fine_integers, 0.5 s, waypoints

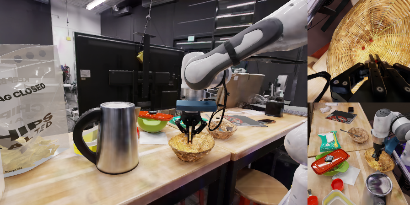R 366 122 66, -3 -2 -100, 74 67 -4, 7. Camera -21 618 323, 78 -60 -17, -61 -79 4
36566,12165,6550,-12576,-28571,548,749

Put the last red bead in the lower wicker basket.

36185,13342,4063,-12203,-28935,-13,0
